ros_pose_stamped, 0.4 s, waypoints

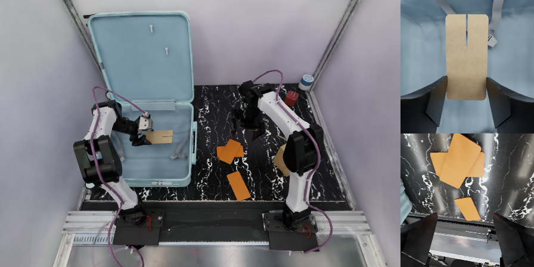R 321 -124 152, 5 16 -99, 2 -99 -16, 86. L 314 282 152, 14 -76 -64, -98 -2 -19, 62. Camera -197 10 958, 55 5 -83, 4 -100 -4
right_pose: {position: {x: 0.3214, y: -0.1242, z: 0.1519}, orientation: {x: -0.997, y: -0.006, z: -0.026, w: 0.079}}
right_gripper: {position: 0.0865}
left_pose: {position: {x: 0.3143, y: 0.2818, z: 0.1524}, orientation: {x: 0.620, y: -0.660, z: 0.358, w: 0.229}}
left_gripper: {position: 0.0616}

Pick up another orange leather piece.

right_pose: {position: {x: 0.3336, y: -0.0953, z: 0.0945}, orientation: {x: -0.985, y: 0.169, z: -0.009, w: 0.020}}
right_gripper: {position: 0.0872}
left_pose: {position: {x: 0.3083, y: 0.3185, z: 0.0885}, orientation: {x: 0.657, y: -0.650, z: 0.281, w: 0.261}}
left_gripper: {position: 0.0205}
